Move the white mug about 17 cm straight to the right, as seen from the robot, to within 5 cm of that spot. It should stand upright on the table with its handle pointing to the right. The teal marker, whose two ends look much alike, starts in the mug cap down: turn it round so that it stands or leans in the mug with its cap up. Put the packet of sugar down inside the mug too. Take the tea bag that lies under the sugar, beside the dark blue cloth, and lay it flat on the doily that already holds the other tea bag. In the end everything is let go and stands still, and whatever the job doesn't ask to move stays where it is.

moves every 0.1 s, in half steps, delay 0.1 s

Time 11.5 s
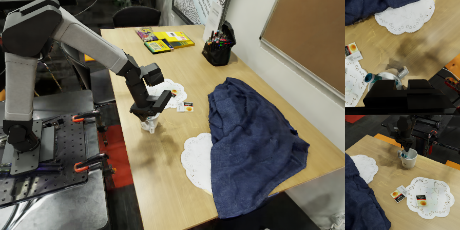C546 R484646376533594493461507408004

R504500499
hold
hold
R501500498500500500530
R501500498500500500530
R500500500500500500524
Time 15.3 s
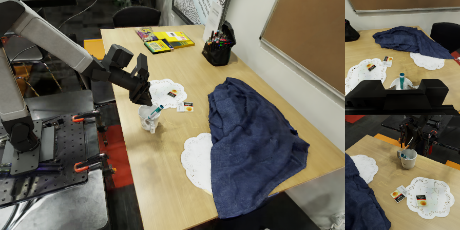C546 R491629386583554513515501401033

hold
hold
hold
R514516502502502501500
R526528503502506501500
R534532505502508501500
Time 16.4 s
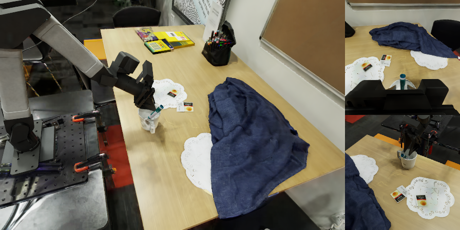C546 R495637387583555510513499401033

R529498501505504497500
R527500499505504497500
R529498499505504497500
R525496500505504497500
R520492503505502497500
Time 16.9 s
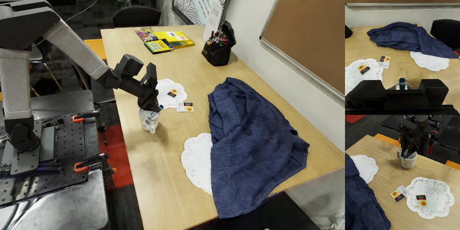C546 R498639387583555509511499401033

R514490504505502497500
R514488504505502497500
R512490501
R512490501
R510492501
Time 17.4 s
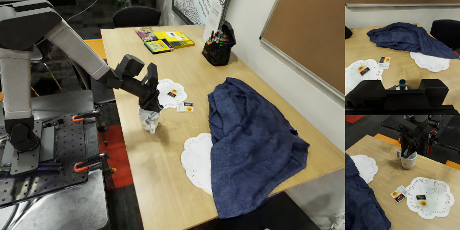C546 R499639388584554509511499401033

R508494500
R503498503
hold
hold
R498502501
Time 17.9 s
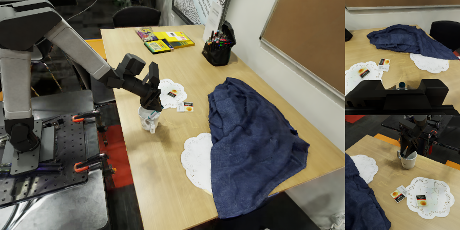C546 R501638388584553509510500401033

hold
hold
R498502501500500500466
R498502499500500500466
R498502499500500500481
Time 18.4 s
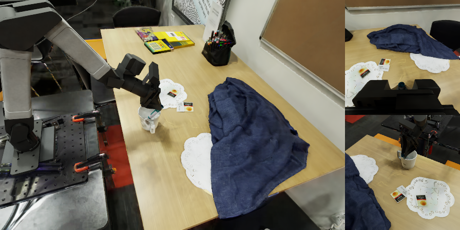C546 R501638388584553509510501401017

R498502499500500500484
R498500499500500500484
R498502499500500500484
R507458504503498495490
R514416508509498488490
R525408509506498500490
R535404509503496511490
R538422506500496525490
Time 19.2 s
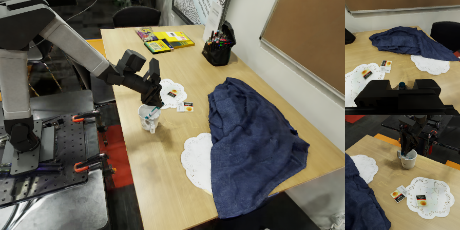C546 R503632389584552511511503401016

R519456497492494537490
R501492490487492550490
R489520487482490559490
R483540479479490565490
R479542470478488567490
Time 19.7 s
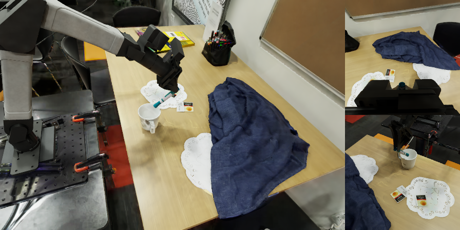C546 R516617392577563514513506401016

R478550444476484566490
R477558423476480566490
R467552431480484553490
R463558428483482549490
R463558430485478548490
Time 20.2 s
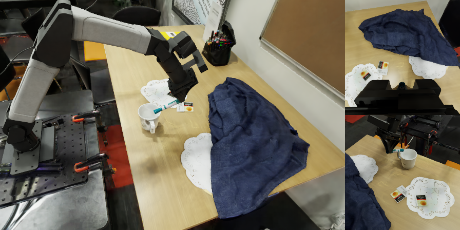C546 R520623383554583510516501401016

R476546444489476541490
R480552443490478539490
R478558436488480538490
R479560440488480536490
R475568446489480534490
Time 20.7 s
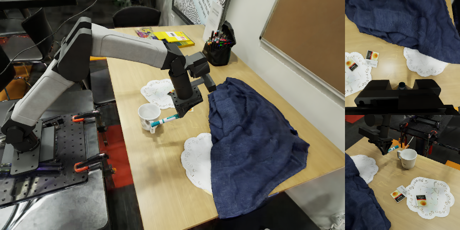C546 R520633372535593509524500403016

R472574449489482532490
R474576452490482530490
R477554463492486523490
R482550466495488519490
R485544469495488517490
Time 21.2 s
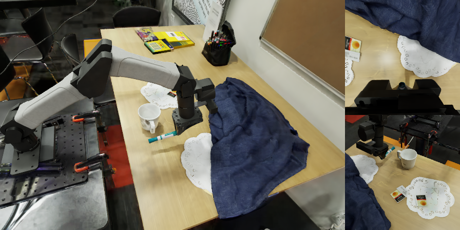C546 R519648363519598506531500405016

R491544473496488515490
R489546472496490515490
R483532479496492514490
R483526485497492512490
R488518491498494508490
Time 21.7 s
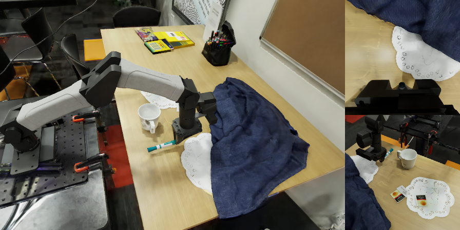C546 R518657359512599504534500406016

R491520494498494506490
R491522494498496506490
R493522494499496504490
R495524495
R497524495
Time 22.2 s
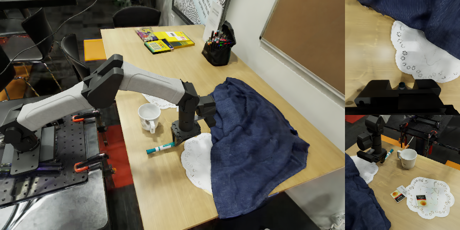C546 R518660358511599504535500406016

R493524494499496504490
R489522493498496506490
R487518493498496506490
R487514493498496506490
R489512493498496506490
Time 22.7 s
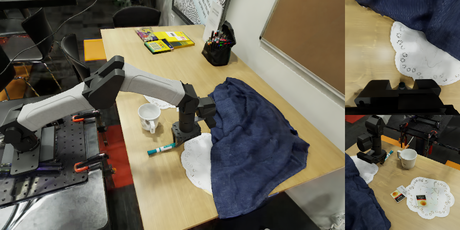C546 R518661359512599504535500406016

R487512493498496506490
R489512493498496506490
R491508495
R491506495
R493504496
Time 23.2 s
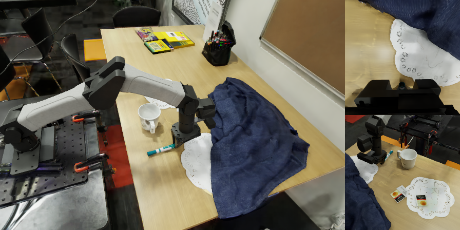C546 R518662358511599504536500407016

R492504498
R492504498
R492504498
R494504498
R494504498
R494502498
R494504498
R494504498
R494502498
R494502498
R494502498499502502514
R496502499499502502514
R496502499499502502514
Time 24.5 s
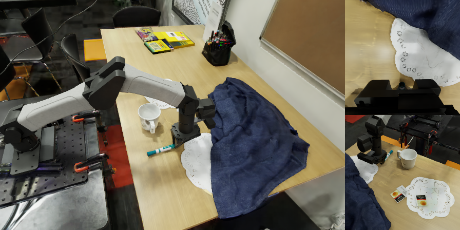C546 R517663358509599504537500407024

R504498501
R510492503
R510492503
R510492503
R508448510502502494500
R508402517502504492500
R507398545507508487500
R515396574512514476500
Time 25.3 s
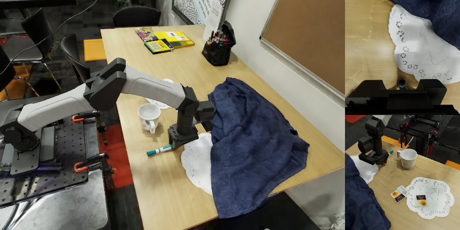C546 R514663357504600503535501406030

R525402594515516469500
R526420612517518465500
R531438618520520464500
R531450610522520464500
R535448609522522462500
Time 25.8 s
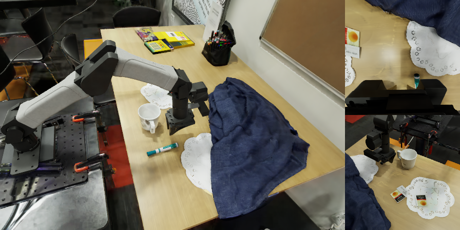C546 R511655372512599506527502404030

R541442610523524461500
R545434611523524459500
R546428614524524457500
R544428615523524459500
R543430609523524459500
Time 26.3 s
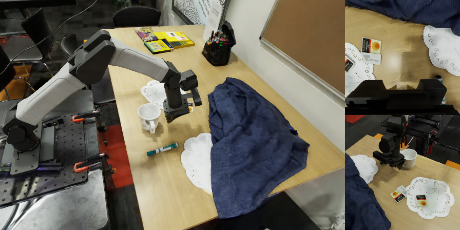C546 R510656389524596512516508402030

R542432608523526461500
R537432601522524462500
R539428593522522464500
R537428580519520466500
R549436557516516471500
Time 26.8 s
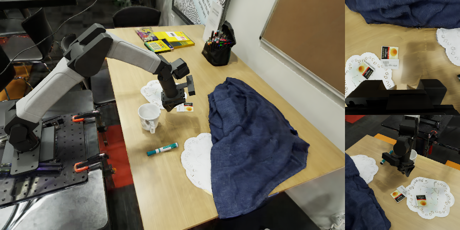C546 R510655406537592515505514401030

R556444540513514474500
R561450529512510476500
R561458527510508478500
R552472522508508484500
R545486516506506487500
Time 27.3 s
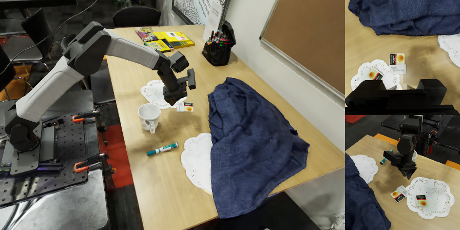C546 R514651412545588517501518402030

R541492511505506489500
R539492510503506490500
R537486510503506488500
R532480511505504489500
R525476509505502491500
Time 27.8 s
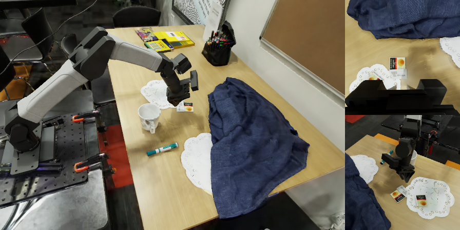C546 R518653412546587516499519402030

R524476511505502491500
R524476511505502491500
R522476510505502491500
R518480509502502492500
R513488506
R510492503
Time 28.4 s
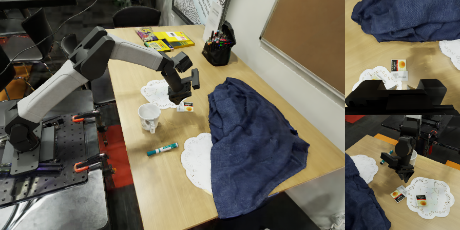C546 R520651413549586517499520402030

hold
R500504500
R498504501
R498504501
hold
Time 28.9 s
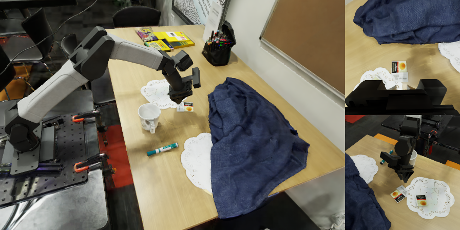C546 R521650413550585516498520402030

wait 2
R517518498498498499500
R533532494498496499500
R531534492
R519538482495496505500
R509532482494494507500
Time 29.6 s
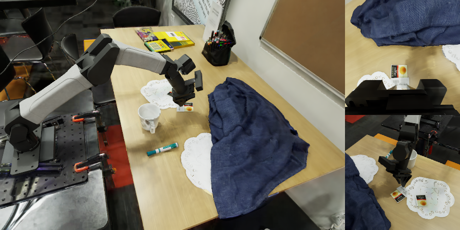C546 R525655414551585516498520402030

R507524489495494505500
R498516491495494505500
R490516491496494507500
R486516490495494509500
R486518490495494509500
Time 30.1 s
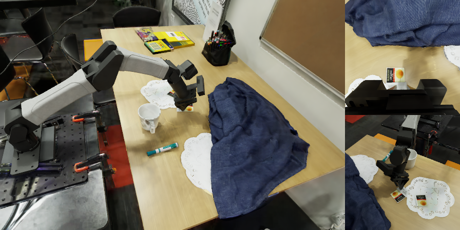C546 R528660412550585515498518402030

R486518490495494509500
R486520490495496509500
R486520490495496509500
R488514491496496507500
R486512490496496507500
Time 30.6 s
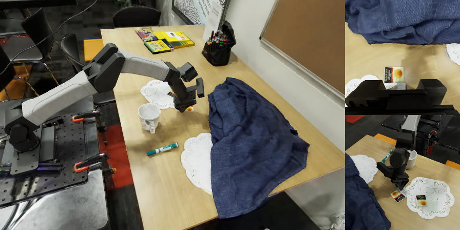C546 R527663412549586514499517402030

R486510490496496507500
R486510490496496507500
R486512490496496507500
R486512490496496507500
R486510490498496508500
R488510491498496508500
R488510491497498505500
R488510491497500505500
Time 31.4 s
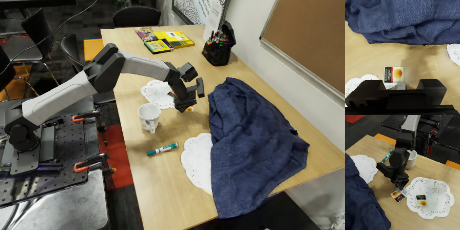C546 R527663412548586515500517401030

R487510493497500505500
R487510493497500505500
R489510493
R489510493
R489510493
R489510493
R489508493
R489508495
R489508493
R489508495
R489508495
R491508495
R493506496
R493506496
R493506496
R493506496
R493506496
R493506496
R493506496
R493506496
R493506496
R493506496
R496502499499500502470
R500498500500500500470
R503498503501500498482
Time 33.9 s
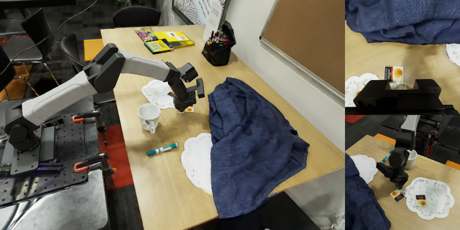C546 R526663411547587514500516401013

R510496511503498495491
R511496513503498495491
R511496513504498493491
R516476517505498489491
R522456520507498487491
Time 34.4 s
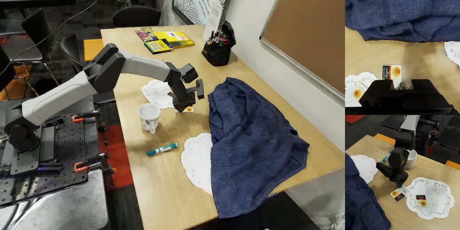C546 R525663410545588513499515401009

R531414525511498480491
R542372530515500473491
R533342525515500473491
R545342533519500468491
R563344542523500461491
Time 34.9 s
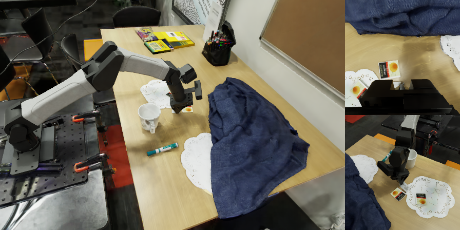C546 R520662407539592510498511401009

R576358549526500457491
R575376551523500459491
R563354544523500461491
R563354544523500461491
R566360540523500459491
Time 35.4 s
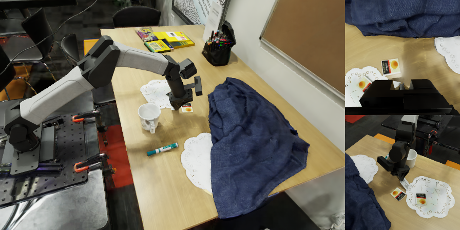C546 R519655406540591510499511401009

R566380540523500461491
R561408537519500466491
R560422539519500468491
R560424539519500468491
R561426537519500468491
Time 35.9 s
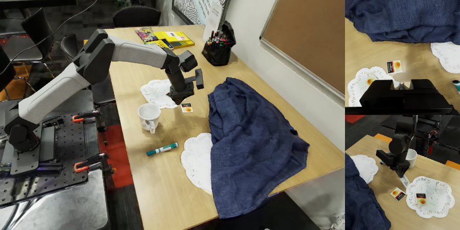C546 R520648407543590512499513401009

R557428534518500470491
R552436530515500473491
R541452525512500478491
R528476518508500486491
R511500507503500495491
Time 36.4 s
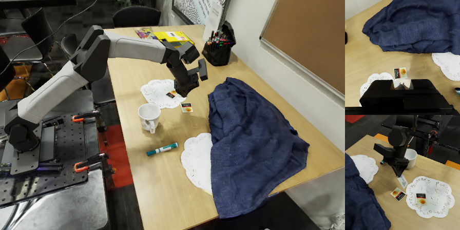C546 R527639411554582518501521402009

R500514500
R495518497
R493520496
R493518496
R493518496
R493518496
R493518496
R493518496
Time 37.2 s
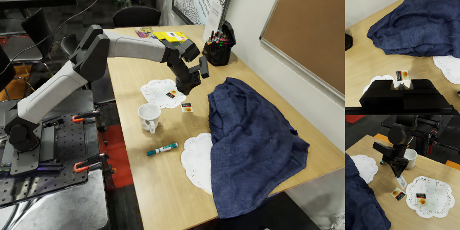C546 R529637412556580519502522403009

R495514497
R496512499
R496510499
R496510499
R496510499
R496510499
R498508499
R498508499
R498506499
R498506499
R498504499
hold
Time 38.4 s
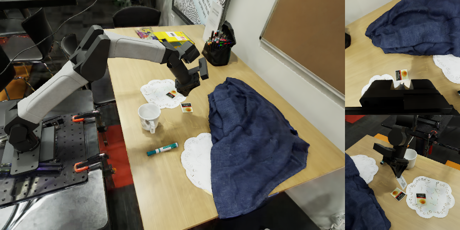C546 R528639412555581519501522402009

hold
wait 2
R480486480491500502491
R463472461481500503491
R448458447474500503491
R447422442471500499491
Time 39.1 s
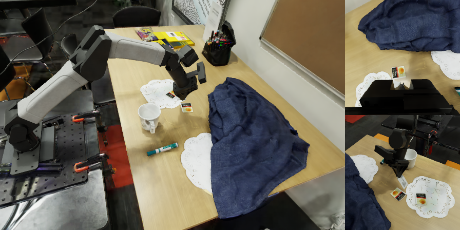C546 R524644408550585514500516401009

R455390445473500491491
R459378444473498486491
R476400458481500487491
R469418452478500490491
R459432446474500495491
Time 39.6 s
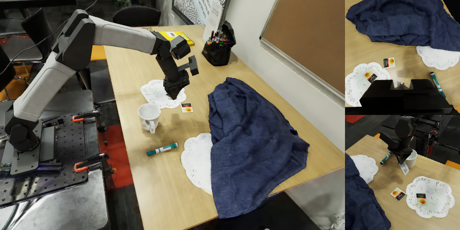C546 R514633399549587500501499400009

R443432433469500498491
R460432450478500496491
R459430452479500492491
R456432447480500490491
R444438439477500494491
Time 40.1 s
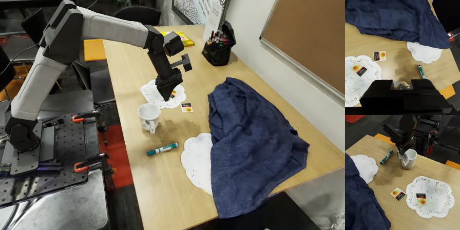C546 R505629390546588487502484401009

R438444438477498494491
R440452438479498492491
R443458443482498491491
R462490463487500488491
R481518485491500487491
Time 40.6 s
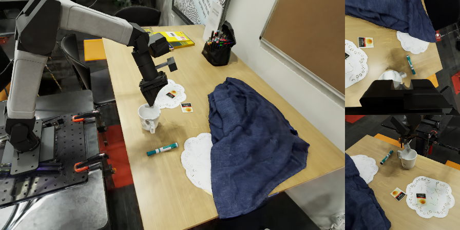C546 R490627378542587474504469405009

R499520498498500485491
R513530514502500484491
R525534521505502483491
R529540524505502483491
R523534521504502486491
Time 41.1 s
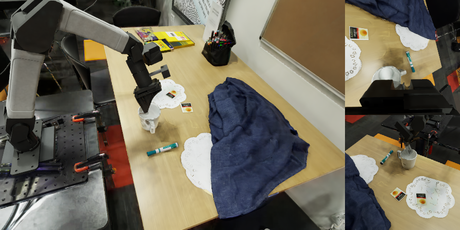C546 R487634377543585471505465406009

R519530515503502488491
R521522516506504487491
R521520516506504487491
R517520515503502488491
R513522512503502490491
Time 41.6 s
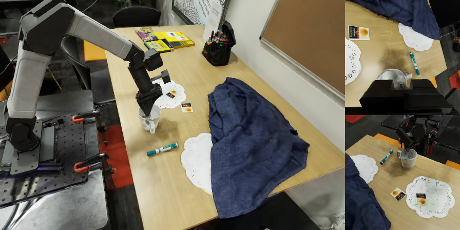C546 R488641379545585471504466406009

R510518509502502492491
R509516506502504492491
R511514507502504492491
R511512507502502492491
R511508507502502492491
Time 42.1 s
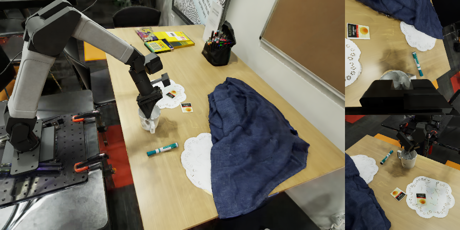C546 R488646380545585471504466406009

R509502506502502492491
R509498505502502492491
R509496505502502492491
R509496505502502492491
R509496505502502492491
R509496505502502492491
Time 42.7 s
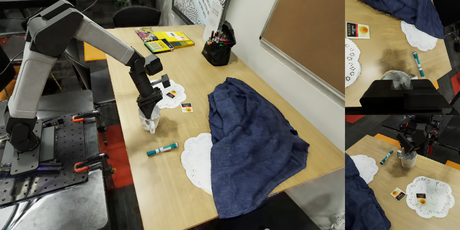C546 R489647380545584471504466406009

R507494504
R506494502
R504494501
R502494501
R500494500
